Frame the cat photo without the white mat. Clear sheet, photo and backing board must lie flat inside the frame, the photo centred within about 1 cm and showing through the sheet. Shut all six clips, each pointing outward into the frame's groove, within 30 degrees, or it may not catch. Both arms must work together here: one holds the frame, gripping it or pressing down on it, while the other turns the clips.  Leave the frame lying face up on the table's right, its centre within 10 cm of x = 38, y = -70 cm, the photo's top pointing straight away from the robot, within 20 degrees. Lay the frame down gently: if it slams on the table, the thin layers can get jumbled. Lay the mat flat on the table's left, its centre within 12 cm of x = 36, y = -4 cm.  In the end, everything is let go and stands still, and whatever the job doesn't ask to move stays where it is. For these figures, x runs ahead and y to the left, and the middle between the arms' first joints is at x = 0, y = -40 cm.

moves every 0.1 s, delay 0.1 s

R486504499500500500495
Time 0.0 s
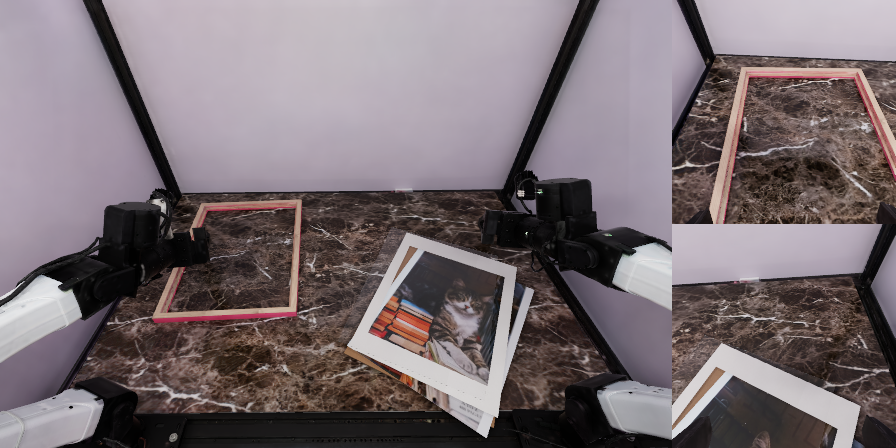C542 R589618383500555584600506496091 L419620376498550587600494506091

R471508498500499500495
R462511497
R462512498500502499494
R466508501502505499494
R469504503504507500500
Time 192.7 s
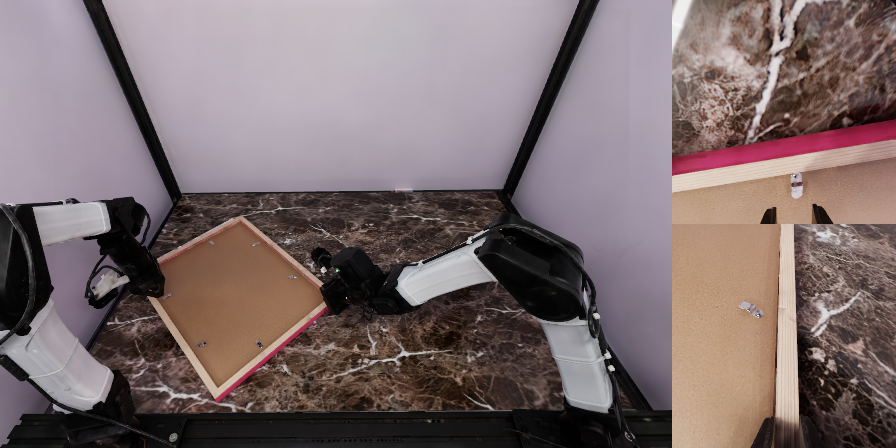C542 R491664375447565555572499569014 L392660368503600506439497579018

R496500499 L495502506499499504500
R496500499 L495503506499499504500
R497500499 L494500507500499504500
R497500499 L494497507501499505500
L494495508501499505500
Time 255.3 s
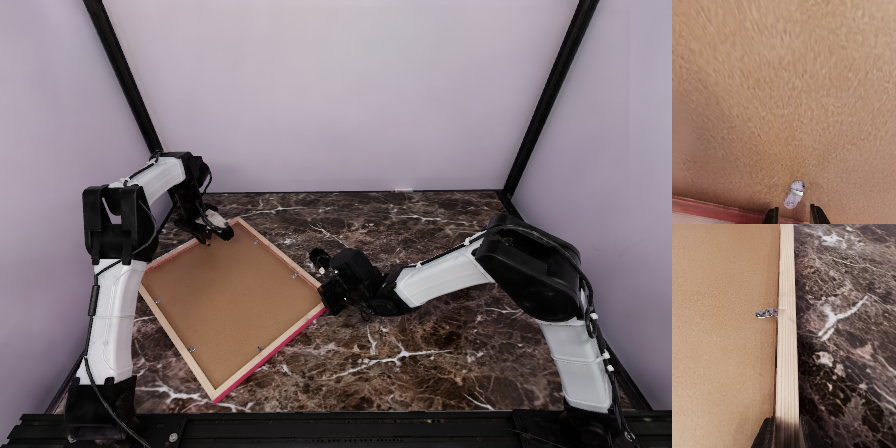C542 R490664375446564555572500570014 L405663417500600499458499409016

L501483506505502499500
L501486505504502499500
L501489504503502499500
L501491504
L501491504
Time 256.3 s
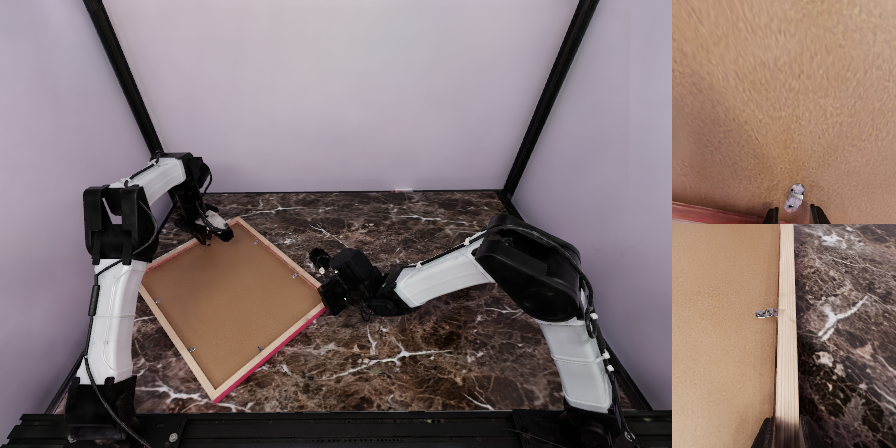C542 R490664375446564555572501570014 L405664417500600499456499410016

L501489503
L501489503
L500489503
L500489503
L500489503
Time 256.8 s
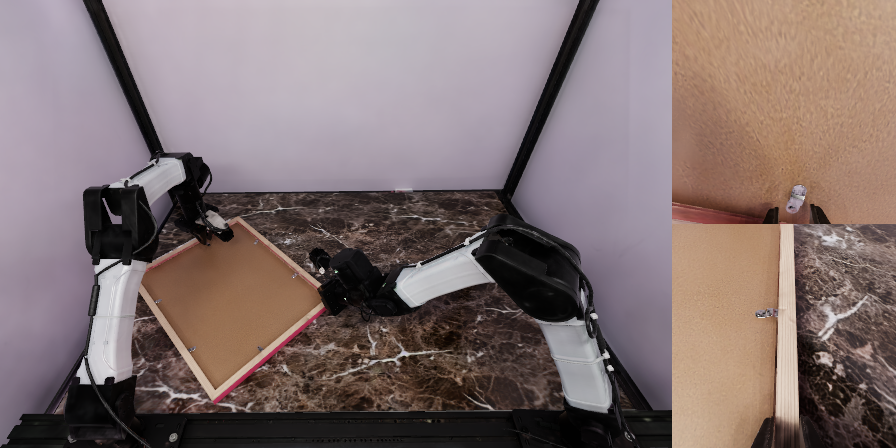C542 R490664375446564555572501570014 L405664417500600499455499411016

L499490503
L499492503
L499496502
hold
L499502500
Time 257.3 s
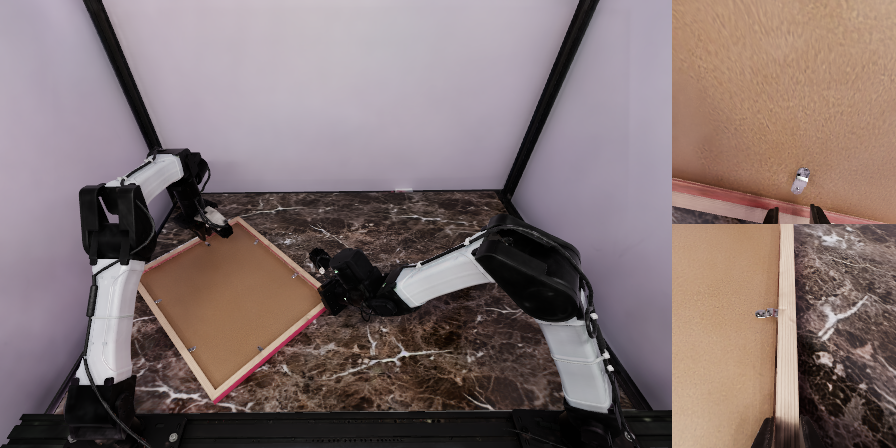C542 R490664375446564555572501570014 L405661418501600502455502411016

L500502500
L500502500
L500502500
L500503499
L500504499
L500503499
L500503499
L499506499498499500500
L498509499497499500500
L497511499497499500500
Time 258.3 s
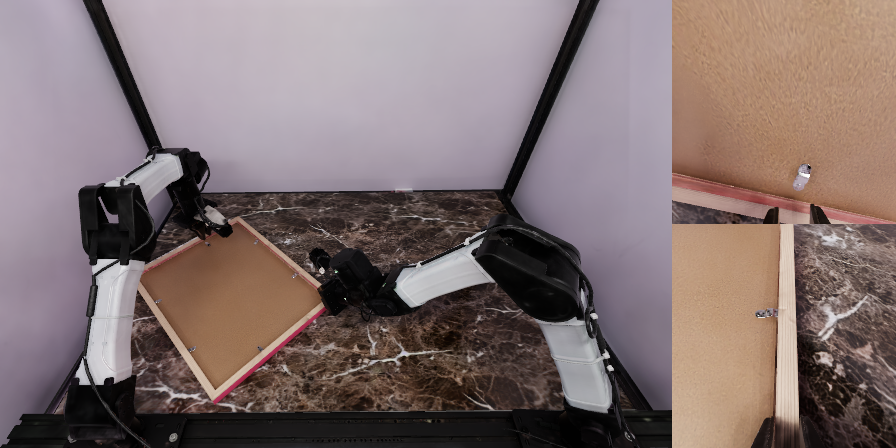C542 R490664375446564555572501570014 L405660418501600503455503411016

L497515497496499500500
L498518495494499500500
L499518494494499500500
L499518494494499500500
L500516494495499500500
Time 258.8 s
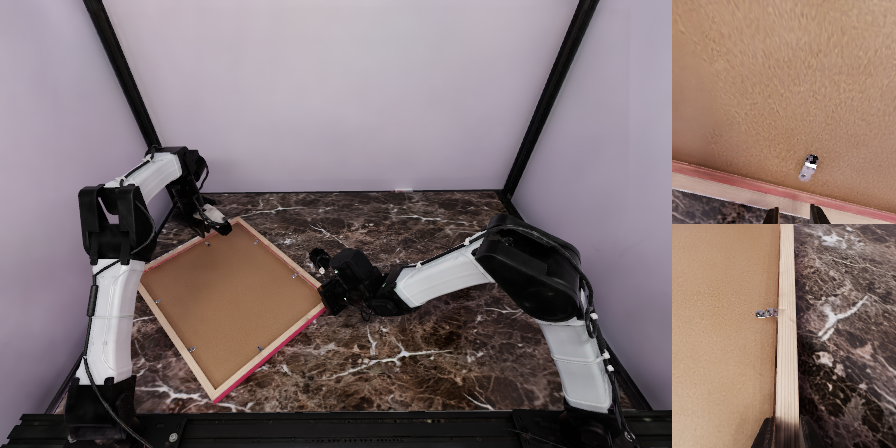C542 R490664375446564555572501570014 L404660419501600504456504410016

L500515494495499500500
L500515494495499500500
L500514494495500500500
L500510495496500500500
L500504497
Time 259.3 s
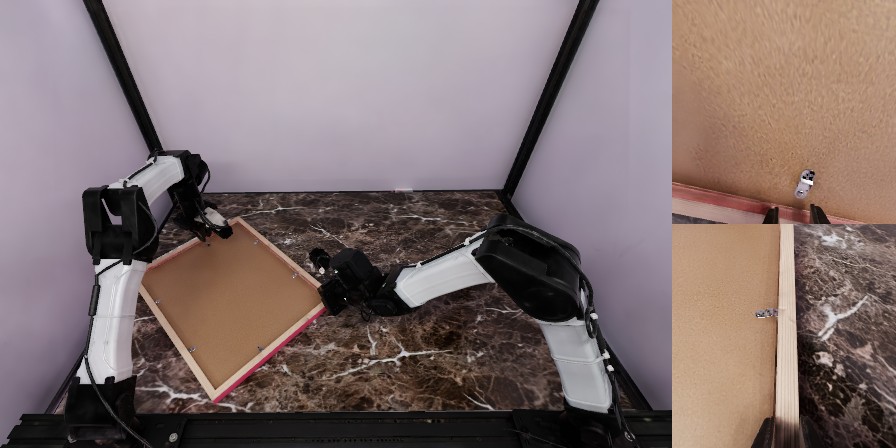C542 R490664375446564555572501570014 L404664418501600500456500410016

hold
L500497501
L500497501
L500497501
L500498501
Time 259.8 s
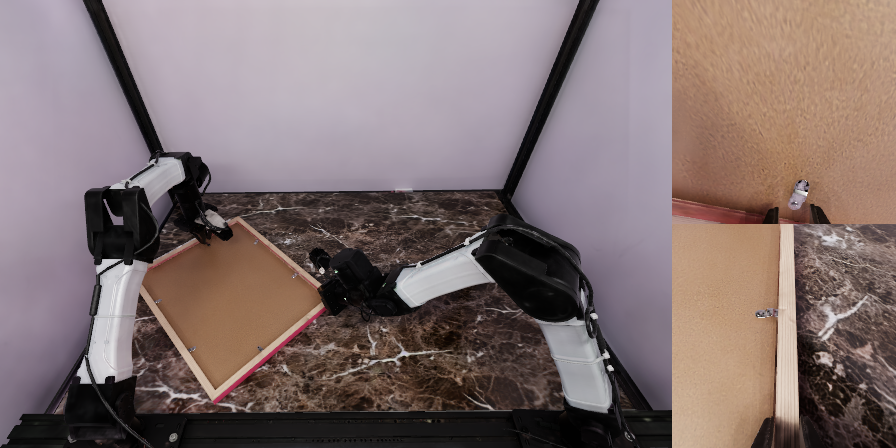C542 R490664375446564555572501570014 L404664417501600499456499410016

L500498501
L500498501
L500498501
L500498501
L500498501
L500501500
L500504499499500500500
L500506499
L500509498
L500512498498500500500
L500514497
L500513497497500500500
L500513497
L500512497
L500511498
L500509499
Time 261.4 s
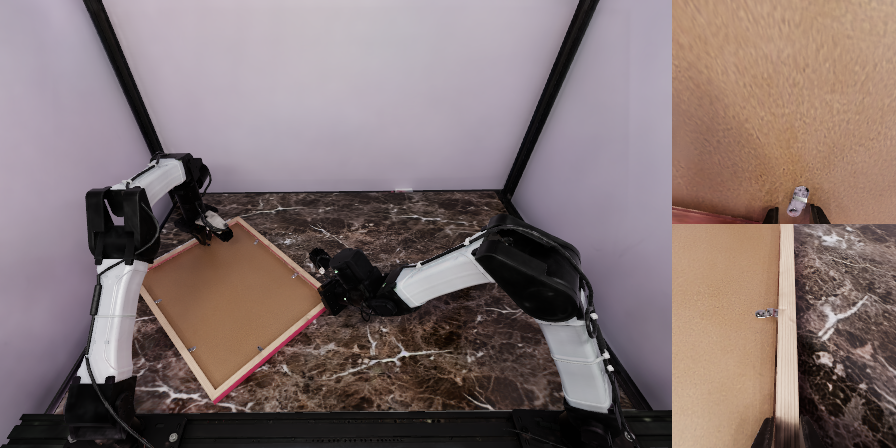C542 R490664375446564555572501570014 L404665417501600498456498410016

L500509499
L500508499
L500506499
L500506499
L500506499
L500506499
L500506499
L500506499
L500505498
L500505498
L500505498
L500505498
L500505498499500500491
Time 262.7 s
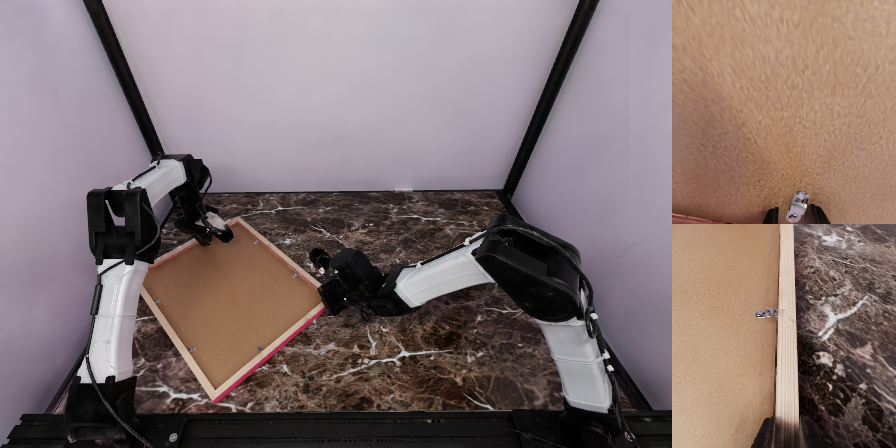C542 R490664375446564555572501570014 L404666417501600497456498410016

L500505498499500500491
L499505497498500501494
L499505497
L499505497
L499505498
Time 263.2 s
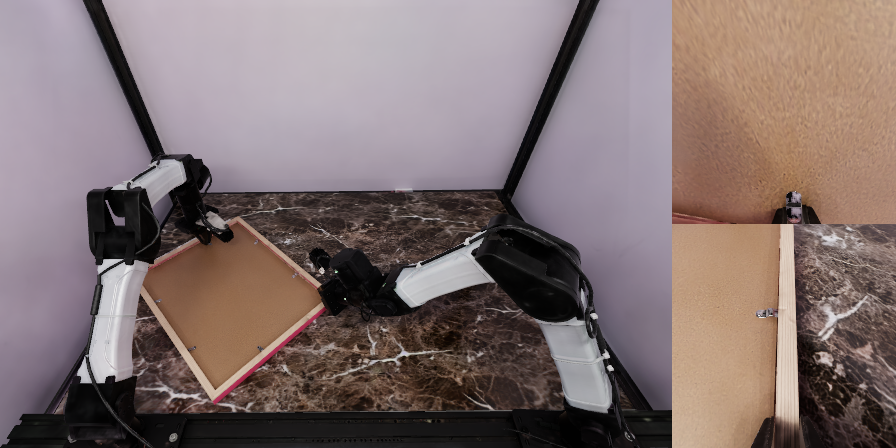C542 R490664375446564555572501570014 L404666417501600498456498410007

L498505499499492501500
L497507501498485501500
L497507500498464501500
L497506500498446502500
L497506499498432502500
L497506498498424502500
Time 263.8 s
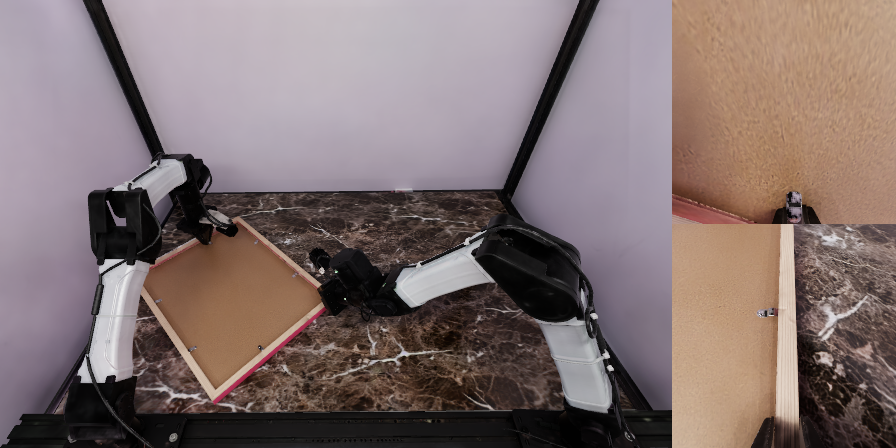C542 R490664375446564555572501570014 L405666418501600497493497400007

L497507499498421502500
L497507498498419502500
L497507498498419502500
L497507498498419502500
L496507498498433502500
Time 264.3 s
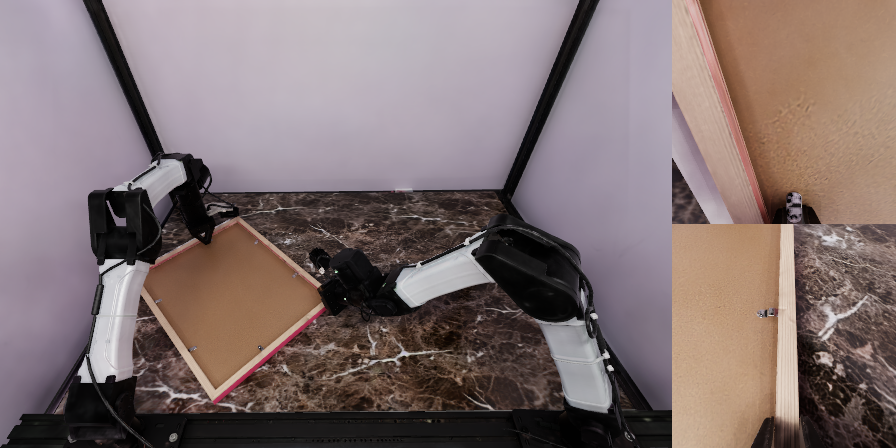C542 R490664375446564555572501570014 L405666418502600498574497433007

L496508498497446502500
L496508498497444502500
L496508498497437502500
L497508497498429502500
L496508498498424503500
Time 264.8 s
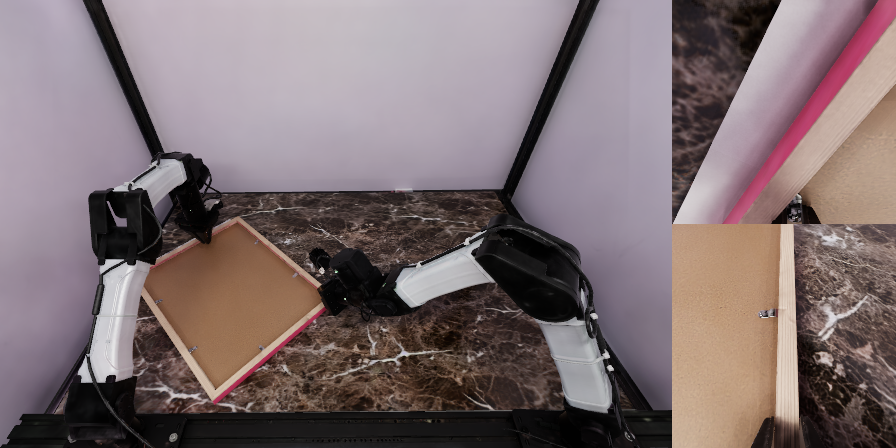C542 R490664375446564555572501570014 L405666418502600498600498497007

L495509498497422503500
L495509498497421503500
L496508498498442503500
L496508498498462503500
L496508498498480503500
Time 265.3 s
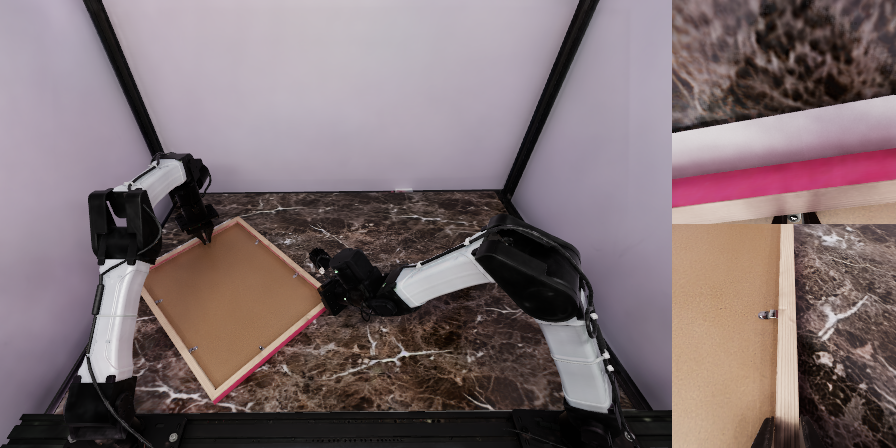C542 R490664375446564555572501570014 L404666418502600498574500567007

L496508498498489503500
L496508498498494502500
L496508498498496502500
L496508498498497502500
L496508498498498502500
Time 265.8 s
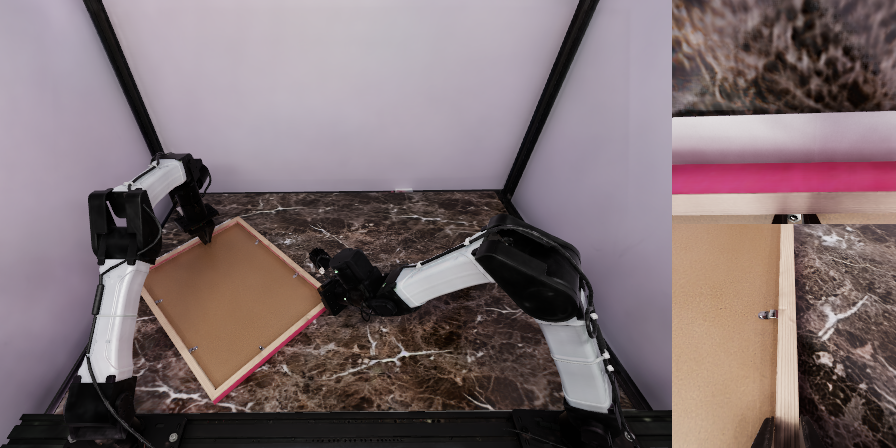C542 R490664375446564555572501570014 L404666418502600498569500573007

L496508498498498503500
L496508498498499502500
L496508498498499502500
L496508498498499502500
L496508498498499503500
L496508498498499502509
L496508498498499502509
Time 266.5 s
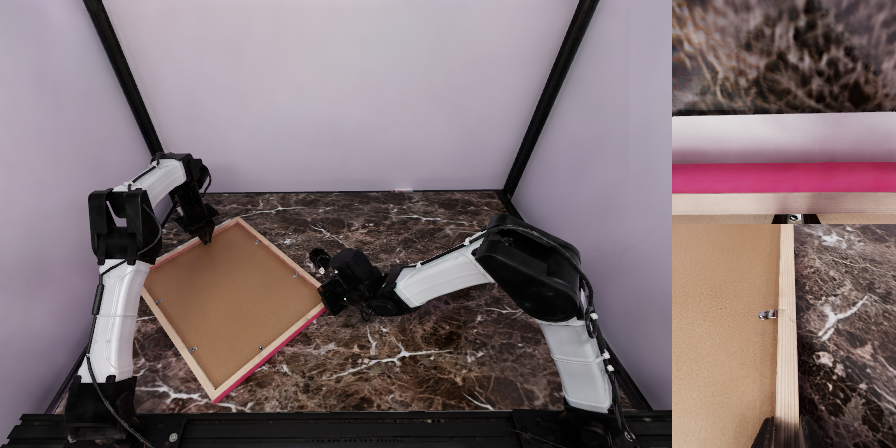C542 R490664375446564555572501570014 L404666418502600498568501573008

L496508499498499502508
L498508501
L499508501
L499508501
L498493504503499502500
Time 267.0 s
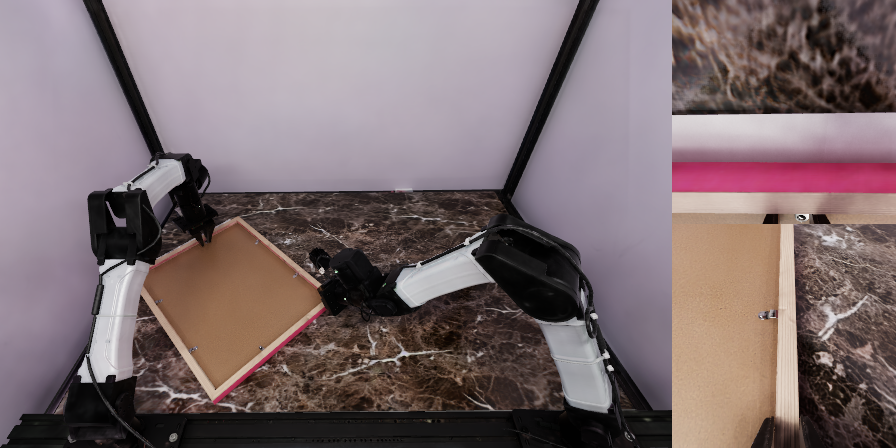C542 R490664375446564555572501570014 L403666418502600496568502573016

L498478507507499502500
L499466509510499502500
L499455511513499502500
L499449511514499502500
L498444512515500502500
L498444512515500502500
L498447512514500502500
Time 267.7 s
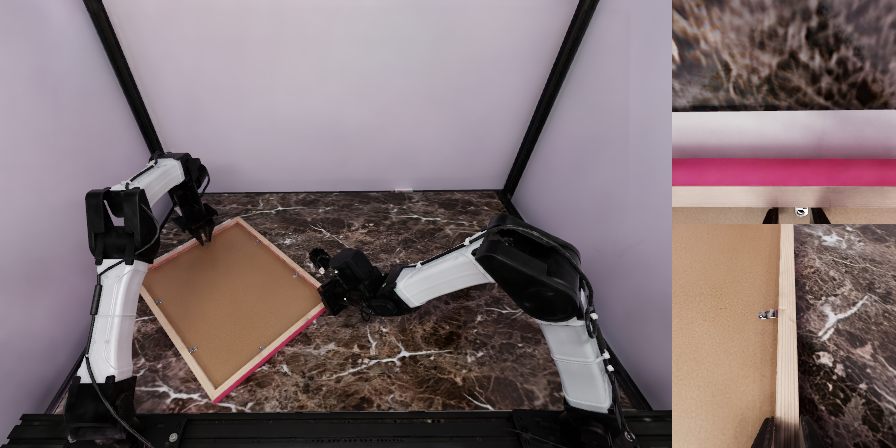C542 R490664375446564555572501570014 L403664418502600499568500574016

L499452510513500502500
L499456509511500502500
L498457509511500502500
L499456510511500502500
L499457509511500502500
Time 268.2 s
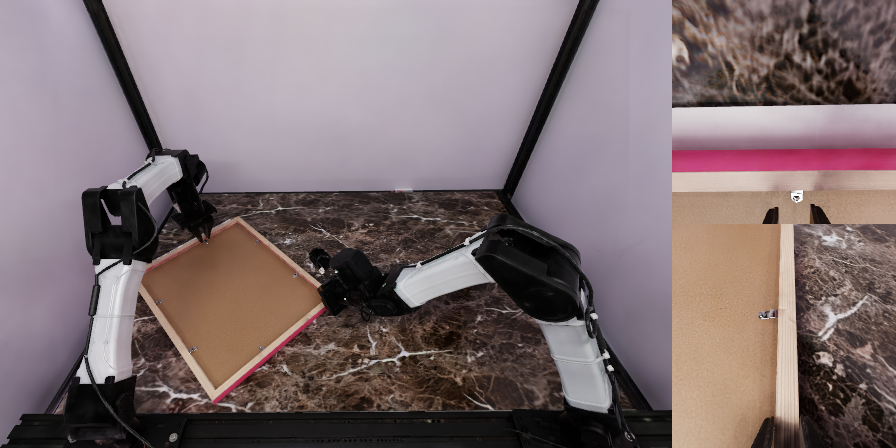C542 R490664375446564555572501570014 L403662419501600501568498574016

L499461509510500502500
L499471505507500501500
L499485503504500501500
hold
L501508498
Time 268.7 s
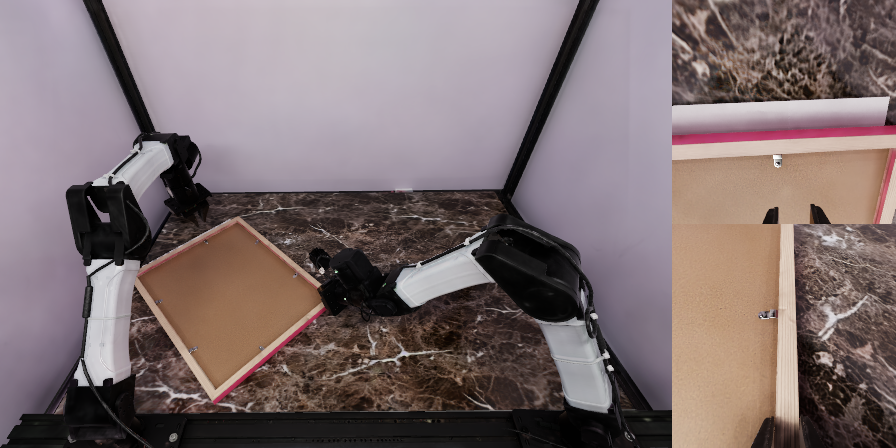C542 R490664375446564555572501570014 L403649422500599512568491573016

L501509498
L500509497
L500509498
L500509498
L500507499
L500507499
